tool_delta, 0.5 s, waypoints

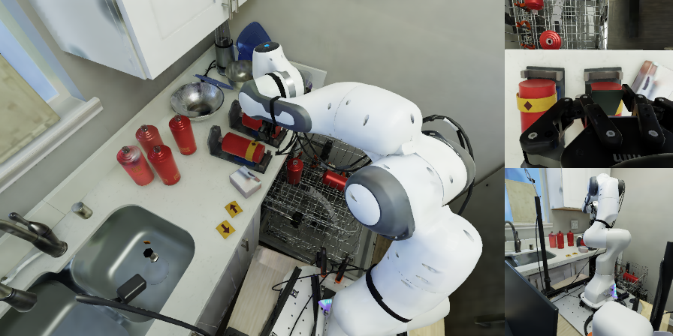R 67 705 628, 8 100 -2, -45 2 -89, 46. Camera 878, 0 83 56, 100 0 0

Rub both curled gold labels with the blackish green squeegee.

R489496516498500495485
